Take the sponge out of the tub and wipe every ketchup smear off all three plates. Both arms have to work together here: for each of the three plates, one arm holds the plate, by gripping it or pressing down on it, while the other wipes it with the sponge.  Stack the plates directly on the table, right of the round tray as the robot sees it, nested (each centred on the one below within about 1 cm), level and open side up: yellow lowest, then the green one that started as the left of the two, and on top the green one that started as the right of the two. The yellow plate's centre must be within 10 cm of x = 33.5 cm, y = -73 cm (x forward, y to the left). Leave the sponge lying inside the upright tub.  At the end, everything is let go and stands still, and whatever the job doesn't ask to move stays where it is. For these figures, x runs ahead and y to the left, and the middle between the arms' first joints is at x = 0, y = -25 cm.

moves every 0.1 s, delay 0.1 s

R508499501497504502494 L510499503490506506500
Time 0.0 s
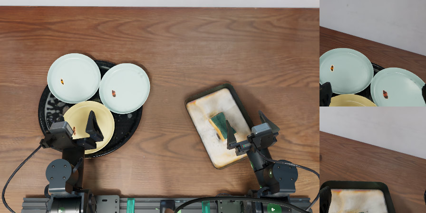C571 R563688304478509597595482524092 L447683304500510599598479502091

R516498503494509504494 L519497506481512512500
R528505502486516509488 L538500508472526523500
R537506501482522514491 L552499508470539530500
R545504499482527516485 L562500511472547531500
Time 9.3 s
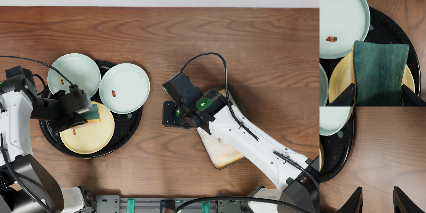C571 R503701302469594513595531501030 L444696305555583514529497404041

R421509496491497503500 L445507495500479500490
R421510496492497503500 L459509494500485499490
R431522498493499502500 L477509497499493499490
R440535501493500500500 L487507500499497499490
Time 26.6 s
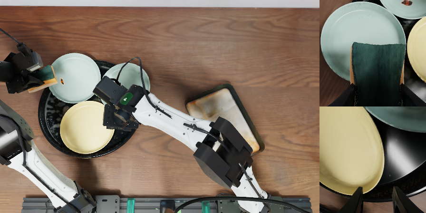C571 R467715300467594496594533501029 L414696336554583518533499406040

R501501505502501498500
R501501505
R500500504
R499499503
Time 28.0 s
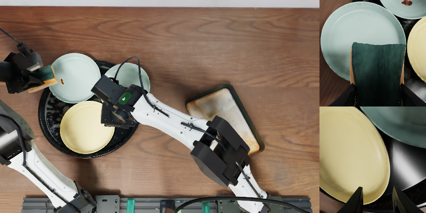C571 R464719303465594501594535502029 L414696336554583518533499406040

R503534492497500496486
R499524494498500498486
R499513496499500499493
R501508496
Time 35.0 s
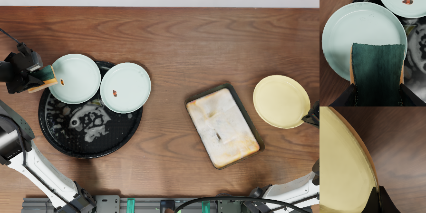C571 R624709306474595517571531437002 L414696336554582518533499406039

R569523515505506496499
R548539510503504498499
R515554499498501504499
R493559492495500508499
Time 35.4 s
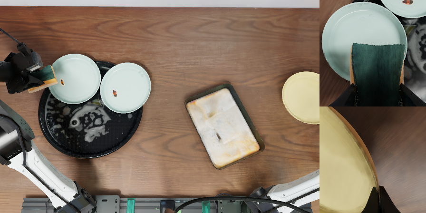C571 R644719309480595523567530432002 L414696336554582518533499406039

R489541494497499506499
R493525498499499503499
R498512502
R496508501
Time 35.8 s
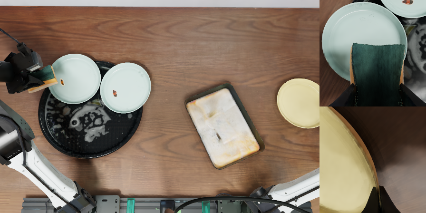C571 R644726308479595522567530432002 L414696336554582518533499406039

R494508499
R494508499
R494508499499499503499
R494508499499499503499
R495508499
R495508499
R496506499
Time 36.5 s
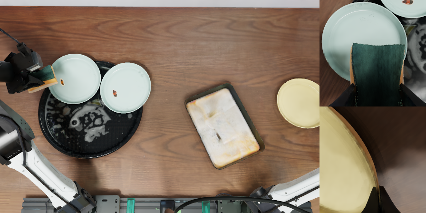C571 R643728308477595521567531432002 L414696336554582518533499406039

R498503500
hold
hold
hold
R500499500500500500523
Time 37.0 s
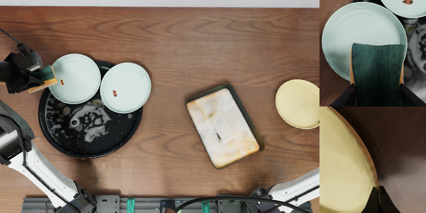C571 R642729308476595521567531432002 L414696336554582518533499406039

R500499500500500500523
R500500500500500500514
hold
hold
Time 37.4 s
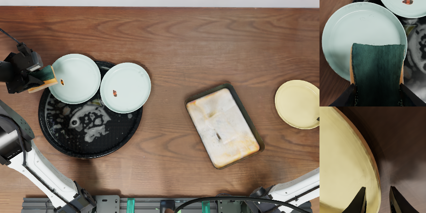C571 R642728308476595521566532433024 L414696336554582518533499406039

hold
R506489503501500497500
R512477506503500494500
R515469506504499493500
R517461505504498492500
R512450499507497488500
R508441495510496483500
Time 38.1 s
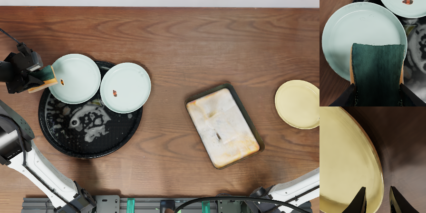C571 R643724309477595522568532434024 L414696336554582518533499406039

R482439495510490482500
R456447498509483484500
R434466500506477488500
R423480505504472489500
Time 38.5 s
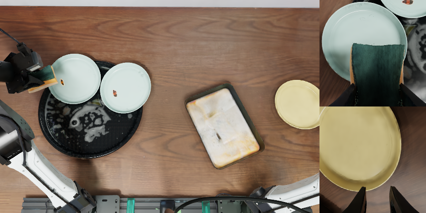C571 R632708307486595529581527448024 L414696336554582518533499406039

R421488504504469489500
R421489502506467489500
R422488502508464488500
R422488502510462487500
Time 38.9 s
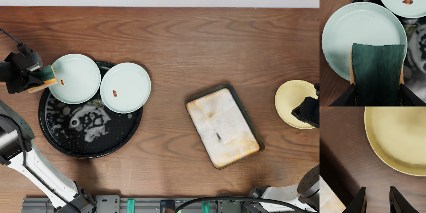C571 R604706308483595528596522482024 L414696336554582518533499406039

R422489503512460487500
R422490501512458488500
R422491501513457489500
R422492501513456490500
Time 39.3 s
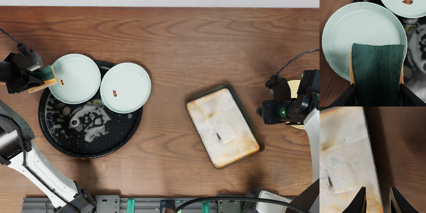C571 R576704309478593530594511532024 L414696336554582518533499406039

R422490503512458493500
R421488505511460494500
R420487509513459495500
R419486516517458495500
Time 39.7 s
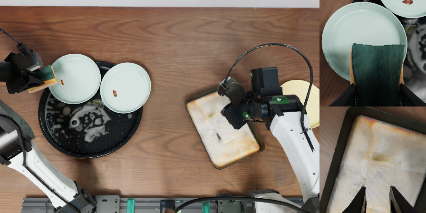C571 R548703310468591526567502574024 L414696336554582518533499406039

R419486516517461496500
R418488513516463496500
R418489513515466497500
R418490514515469499500
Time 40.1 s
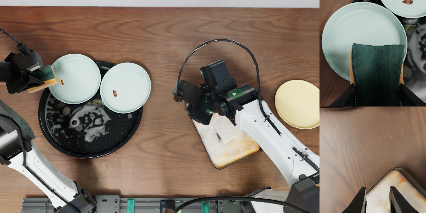C571 R520702313460589521528490596024 L414696336554582518533499406039

R418491514515472500500
R418491514516474501500
R417492515516476502500
R418492516516478504500
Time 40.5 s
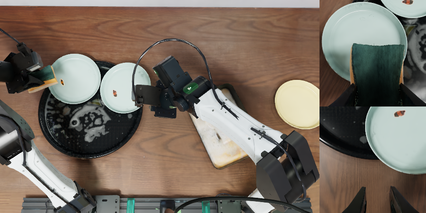C571 R492703317453586518497478597024 L414696336554582518533499406039

R418493516516481505505
R418493515517482506505
R417493515517484507500
R417493515517485508500
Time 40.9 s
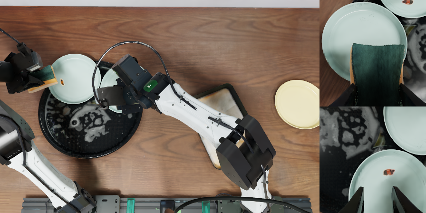C571 R464704322443580519478463590028 L414696336554582518533499406039

R428505513514489506500
R438517511511492504500
R464533508505496500500
R483542506501499497500
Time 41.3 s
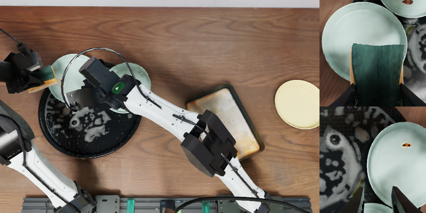C571 R443712325438576519469454583028 L414696336554582518533499406039

R494526505
R494505506
R493488507504502503500
R492483507504501504500
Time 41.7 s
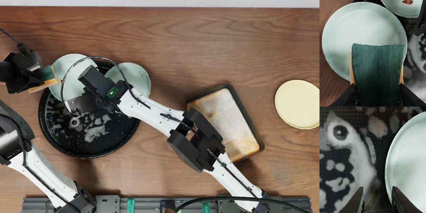C571 R443722325442579516466458584028 L414696336554582518533499406039

R493485506504501503500
R493485506504501503500
R495487505503501502500
R497491502
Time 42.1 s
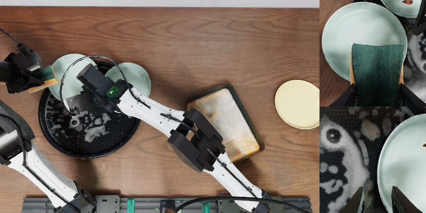C571 R442720326440578519468455583028 L414696336554582518533499406039

R498495501
R499497499
R499497499
R499498499
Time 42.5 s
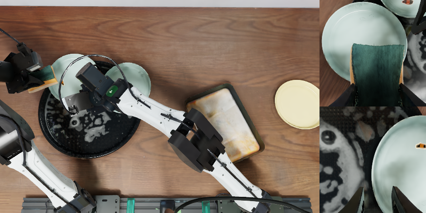C571 R442719327440577520468454583028 L414696336554582518533499406039

R500498499
hold
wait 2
R494508501501501502500 L504504515507498505490
R488515503502501503500 L508507529515496510490
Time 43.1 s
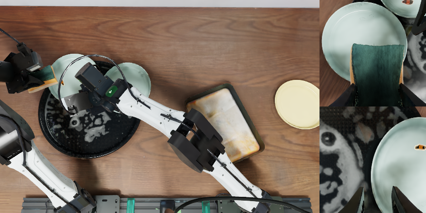C571 R441718327439577520469453582028 L413697338552583521534502406039

R487528502 L530513523514498508490
R490544499497501498500 L554510511510502505490
R492546500496501496488 L549514500504502501490
R491539502497501497488 L531520493
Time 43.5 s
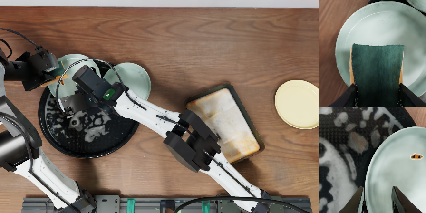C571 R436724327437575521469451581022 L423705345545583532531519407039

R494523502498501499494 L514515493
R497515501 L507504495
R500512500 L504494499
R500513500 L503493500
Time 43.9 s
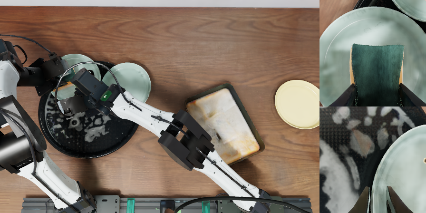C571 R434727328437575521469450581017 L426711343546583531533516407039

R501514500 L503493500
R501514500 L503493500
R501513500 L502493500
R501510500 L501494500
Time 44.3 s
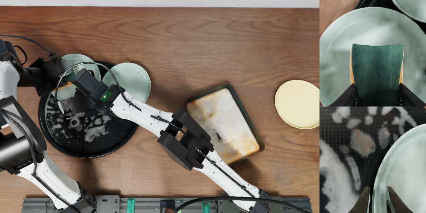C571 R435729328438576521469452582017 L426710343545583532534517407039

R500504500 L501497500
hold
hold
hold
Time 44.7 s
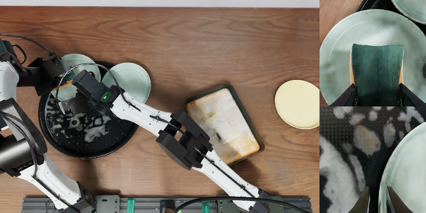C571 R435730328438576521469452582017 L426709342545583533534518408039

hold
R500499500500500500483 L501515505
R500500500500500500483 L500529511501500501490
L505541506498500499490
L510552497493500497490
